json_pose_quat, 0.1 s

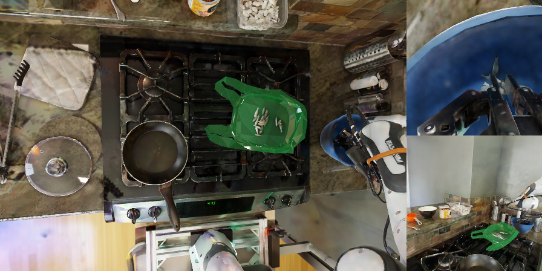R 411 -496 36, -1 0 -100, 72 70 0, 16. Camera 452 209 770, -1 -21 -98, 0 -98 21
{"arm": {"position": [0.411, -0.496, 0.036], "rotation": [0.003, -0.389, -0.921, 0.000], "gripper": 0.016}}

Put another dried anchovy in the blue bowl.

{"arm": {"position": [0.411, -0.497, 0.035], "rotation": [0.001, -0.389, -0.921, 0.000]}}
